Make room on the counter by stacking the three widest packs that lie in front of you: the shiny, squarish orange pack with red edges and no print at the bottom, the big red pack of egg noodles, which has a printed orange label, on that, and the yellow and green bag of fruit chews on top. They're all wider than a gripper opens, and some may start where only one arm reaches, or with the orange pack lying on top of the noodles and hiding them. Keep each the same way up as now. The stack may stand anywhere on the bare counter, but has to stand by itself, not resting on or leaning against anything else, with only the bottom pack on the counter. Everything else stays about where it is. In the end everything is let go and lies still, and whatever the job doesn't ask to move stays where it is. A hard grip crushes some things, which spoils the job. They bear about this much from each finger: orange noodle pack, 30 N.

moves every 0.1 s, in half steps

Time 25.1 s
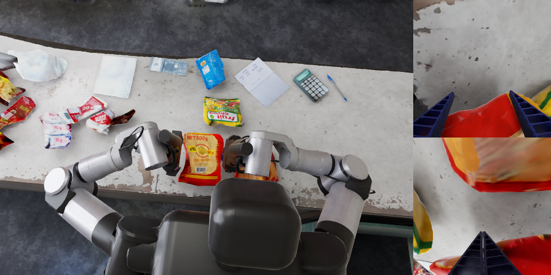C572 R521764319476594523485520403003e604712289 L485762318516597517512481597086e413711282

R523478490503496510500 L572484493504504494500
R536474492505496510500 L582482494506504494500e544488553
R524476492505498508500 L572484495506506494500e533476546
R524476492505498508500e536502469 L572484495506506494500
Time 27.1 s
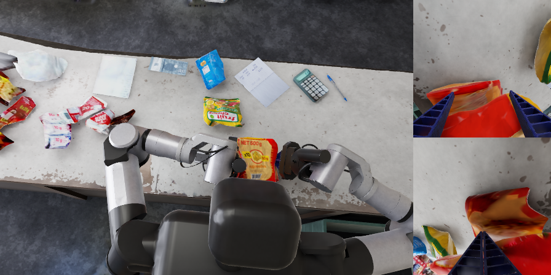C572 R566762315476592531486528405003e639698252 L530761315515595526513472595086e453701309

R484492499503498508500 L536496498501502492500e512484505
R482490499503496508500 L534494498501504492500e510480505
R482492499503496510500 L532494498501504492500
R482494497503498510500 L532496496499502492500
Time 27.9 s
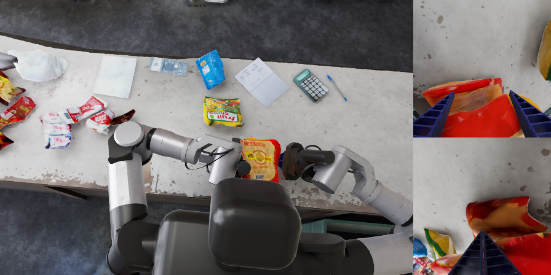C572 R569763315476592532486529405003e640696249 L533762314515595527513471595086e456700309

R474488498503498510500 L524488498501504492500
R474488498503496508500 L524488496499504492500
R474488498501496508500 L524490496499504492500
R474488498501496508500 L524488498501504492500
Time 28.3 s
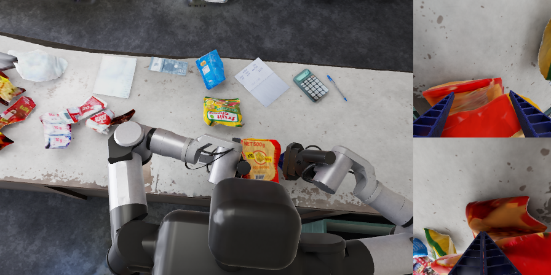C572 R569763315475592532486529405003e640696249 L533762314515595527513471595086e456700309

R474488500503498508500 L524488498501502492500
R472490500503498508500 L524490496499502492500
R472490498503496508500 L524490496499504492500
R472490496501496508500 L524488496501504492500
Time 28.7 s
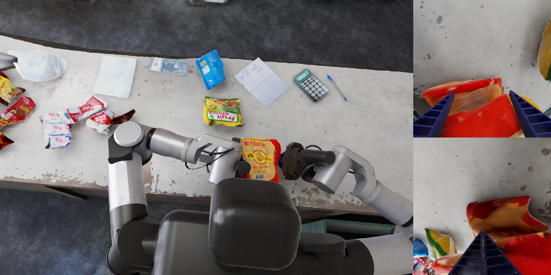C572 R569763315476592532485529406003e640696249 L533762315515595527513471595086e456700309

R474490496501496508500 L524488496501504492500
R474490496501496508500 L524488496499504492500
R472490498503496508500 L524488496499502492500
R474490498503498508500 L524488496501502492500
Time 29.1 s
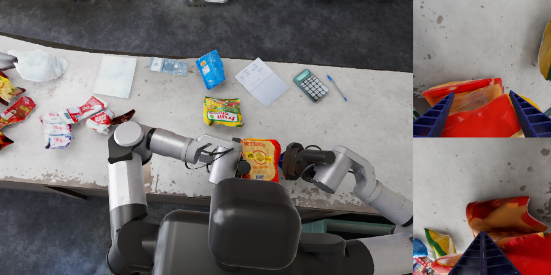C572 R569763315476592532486529405003e640696249 L533762314515595527513471595086e456700309

R474490498503498508500 L524488496501502492500
R472490496501496508500 L524488496501504492500
R472488498501496508500 L524488498501504492500
R472488498501496508500 L524488498499504492500
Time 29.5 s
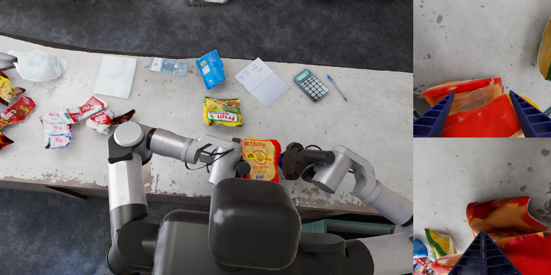C572 R569763315476592532486529405003e640696249 L533762314515595527513471595086e456700309

R472490498503496510500 L524488496499504492500
R472490498503496510500 L524488496501502492500
R474488498503498508500 L524488498501502492500
R474488498503498508500 L524488498501504492500
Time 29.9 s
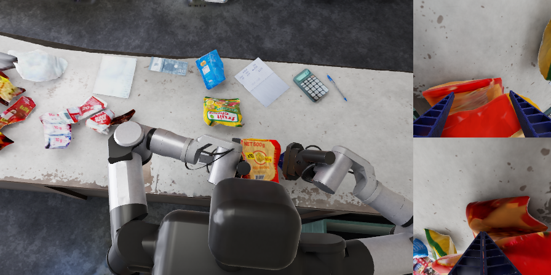C572 R569763315476592532485529405003e640696249 L533762314515595527513471595086e456700309

R474488498503496508500 L524488498499504492500
R474488498503496508500 L524488498499504492500
R472488498501496508500 L524488498501502492500
R472488498501496508500 L524488496501502492500
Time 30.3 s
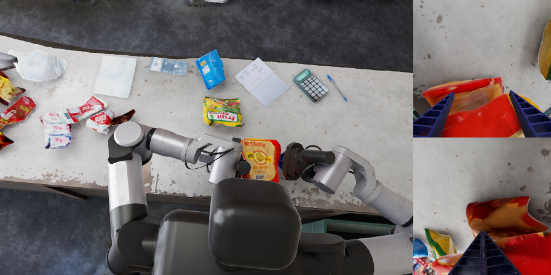C572 R569763315476592532486529405003e640696249 L533762314515595527513471595086e456700309

R472488498501496508500 L524488496501502492500
R472490498501498510500 L524490496499504492500
R472490498503498510500 L524490496499504492500
R472490498503496508500 L524490496499504492500
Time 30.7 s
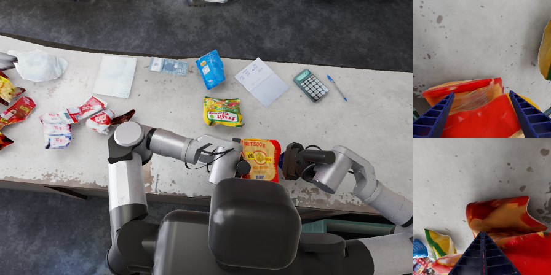C572 R569763315476592532485529405003e640696249 L533762314515595527513471595086e456700309

R472488498503496508500 L524488496501502492500
R472488498503496508500 L524488496501502492500
R472488498503496508500 L524488496501502492500
R472488498503496508500 L524488498501504492500
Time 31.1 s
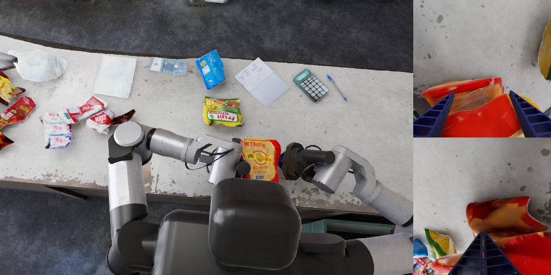C572 R569763315476592532486529405003e640696249 L533762314515595527513471595086e456700309

R472488498503496508500 L524488498499504492500
R472492498503496508500 L524490498499504492500
R472494498503496508500 L522494496501502492500
R474498496501496508500 L520498497501502492500
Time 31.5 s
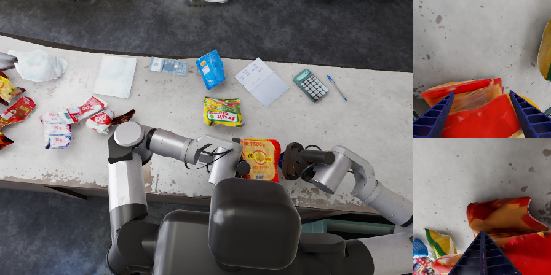C572 R569763315476592532486530406003e640696249 L533763314515595527513471595086e456700309

R476502496501498510500 L516502495499504492500
R482502497501498510500 L510502497499504492500
R492502497501498508500 L506500500499502492500
R502500498 L500498500
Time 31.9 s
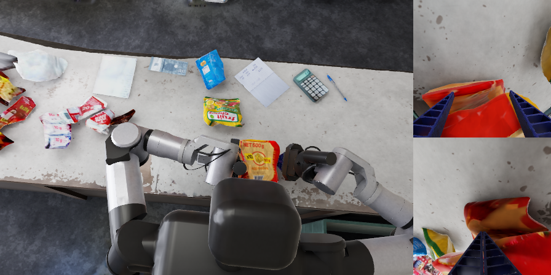C572 R568765315473591532486529405003e640696247 L532764314518595526513471595086e453701309

R510502497 L492500501
R526496498 L476496504
R536492498 L466492506
R532464502 L470480506
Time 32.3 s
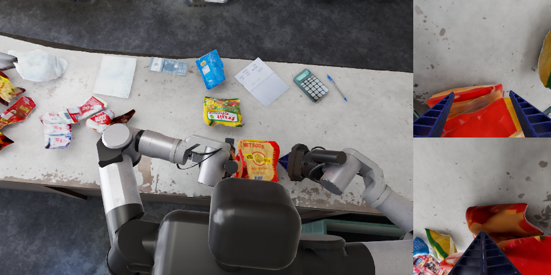C572 R573763314471590532486529405003e641691244 L527763315519595526513471595086e447700308

R522440502 L476472508
R507428514 L485468513
R495430516e497484514 L489468519500498500500
R493436519e497496520 L493472519
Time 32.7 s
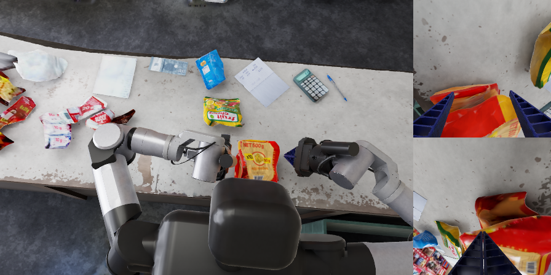C572 R574750316472591532486529405003e641684246 L524758316519595525513472595086e443697307

R481454537500500500500 L485480537498496500492
R472470554496500500500 L474486554496494500492
R471480550 L476488552498492498495
R472488552498500500500 L474492552496492498490
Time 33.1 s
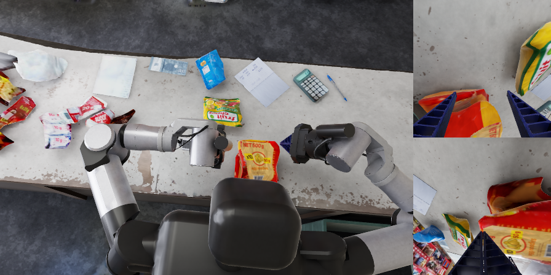C572 R570744325472591530486527405003e638690257 L520755325518596524510474596076e440694306

R468498558496500500500 L470496556494492498490
R462498565 L466496566494490498494
R479500540 L481498541496494498500
R479500540496500500500 L479496544498494498490
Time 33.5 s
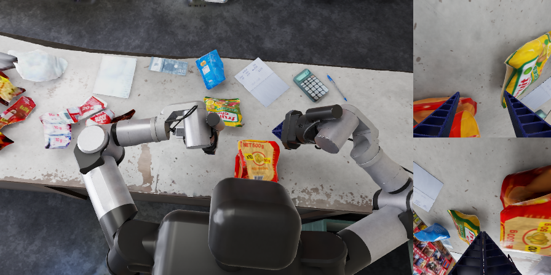C572 R564744336471592528486525404003e631695270 L514755335517596521506478597067e436693305

R472502552 L474496552496494498490
R464498565496500502500 L464496567494490498495
R481500539 L479498544496494498500e502508500
R481508539496500500500 L479496544496494500494e504510500
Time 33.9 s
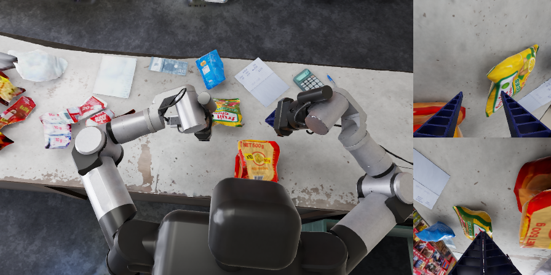C572 R558744346470592526486522404003e623697280 L509755344517597518503481598059e435693305

R474516552 L473496550494494500494
R466518560494500500500 L466496562496490498500
R472522554e443514542 L472496556496492498500
R477524544 L479496544496494498500
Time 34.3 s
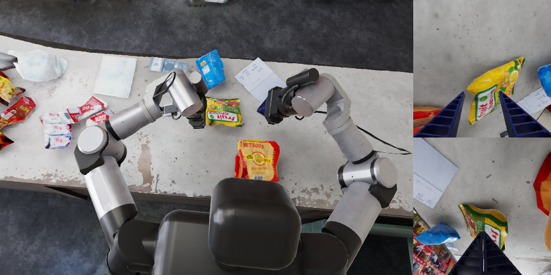C572 R553747356471593523487520403003e613699288 L504755353516597515499485599054e437694305

R482522531496502500500 L482494535498494500500
R488518527 L484496529498496500500
R490514523 L488496523
R493510517 L491496519498496498500
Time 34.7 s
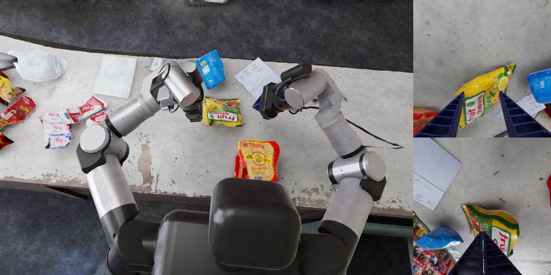C572 R549751362471593522486518403003e607700292 L501754359516598514496487599054e439693306

R493508515 L493496515
R493508513 L493496513
R495508510 L495498510
R495506510498500500500 L497496510
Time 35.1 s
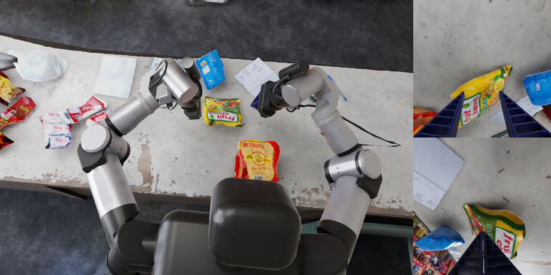C572 R548753364471593522486518403003e604700293 L500754361516598513495487599054e439693307

R495506510 L497496510498498500500
R495506508 L495496510
R496506506 L495498510
R498504504 L496498506
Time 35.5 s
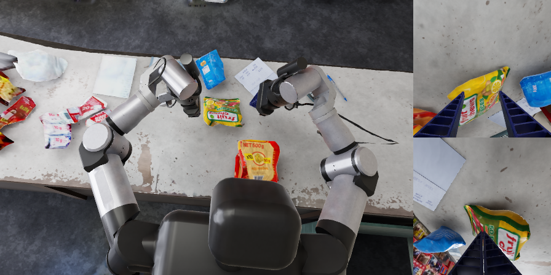C572 R547754365471593521486517403003e602700295 L499754363516598513494488599054e441693307

hold
hold
hold
R498514502 L504512500
R496528502500498500500 L510528499500498500500
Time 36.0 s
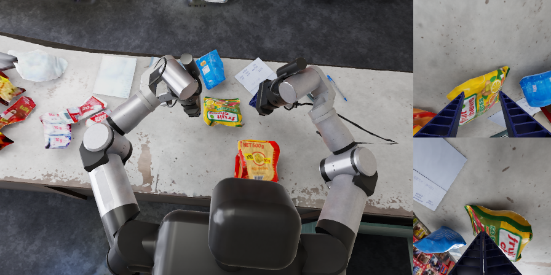C572 R547755366471593521486518403003e602701294 L500755363516598513494488599054e441693307

R496554498 L512554497
R496568500500498500500 L508570495500496500500
R498552496 L502554496
R500550498 L502552498
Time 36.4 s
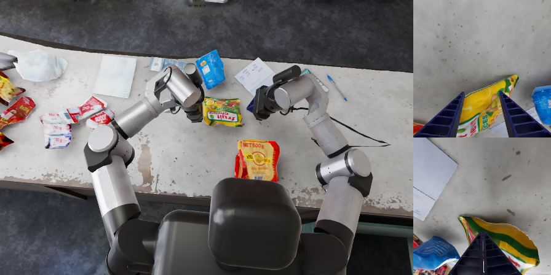C572 R546766366470593521487518402003e601705294 L501766363516598513492488599054e442698306

R500560500 L502564502
R502552496 L496554496
R500534498 L502536498
R494530500 L512530503
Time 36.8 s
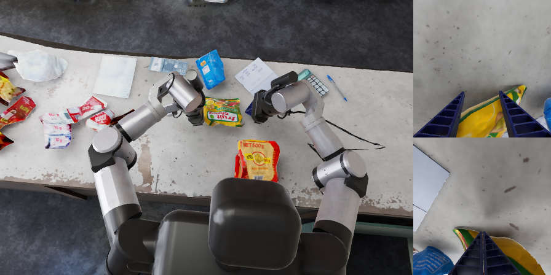C572 R546775366470593521487518402003e599709293 L502775363516598513492488599054e443702306

R492524497 L518526499
R490508497 L522510498
R486500501 L522502500
R484498501 L520500503
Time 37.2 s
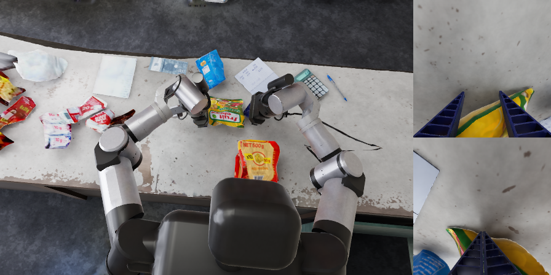C572 R544777366470593521487518402003e598710293 L507777362516598513493488599054e447704307

R484498501 L514500503
R482498499 L516498501
R478496498 L518496499
R474492498 L520494499e514508501
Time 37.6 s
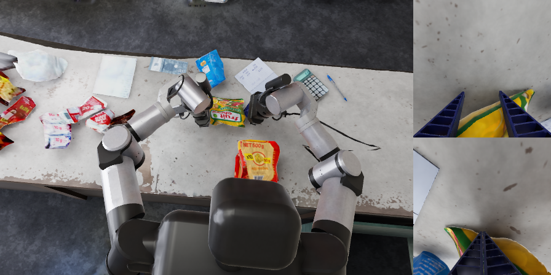C572 R543777366472594521486518403003e597710293 L507777363514598513492488599054e449704307

R472482498 L520486499e510504501
R474474496500496506500 L522478498
R474454498500496506500 L520458499
R474436498500496506500 L520440501
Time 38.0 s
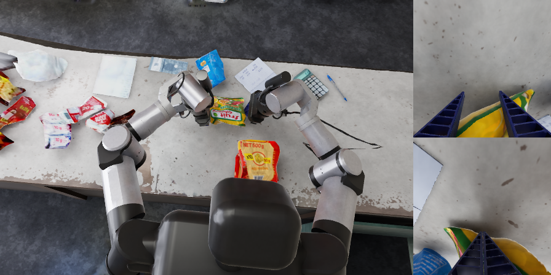C572 R543773366473594520487517402003e597708294 L507773363513598512492489599054e449703307

R474440500502498506500 L520444503502502494500
R474454498500498506500e494494504 L522458500502502496500
R474472496500496506500e490502503 L522476498
R472482498500496506500 L520486499502502494500
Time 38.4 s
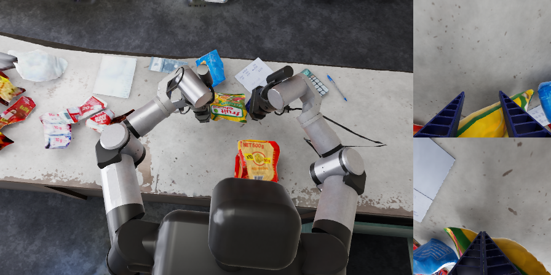C572 R544767366473594520486517402003e597706295 L507767363513598513491488599054e449700308

R472490496500496506500 L520492497502504494500
R474490498500496506500 L520492499502504494500
R474490498500496506500 L522492498502502494500
R474488498500496506500 L522492498
